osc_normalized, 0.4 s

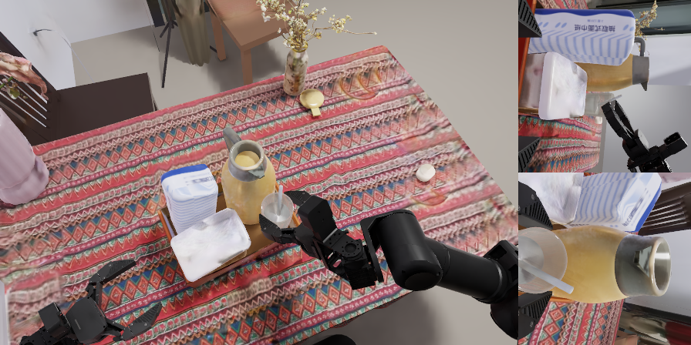R 473 -107 166, 76 30 -57, 37 -93 1, 76. L 426 198 138, 29 -94 -18, -95 -30 1, 107. Camera 222 31 925, 41 -16 -90, -37 -93 0

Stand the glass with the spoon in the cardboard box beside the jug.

[0.003, 0.003, -0.163, 0.000, 0.000, 0.000, 0.07, 0.000, 0.000, 0.000, 0.000, 0.000, 0.000, -1.00]
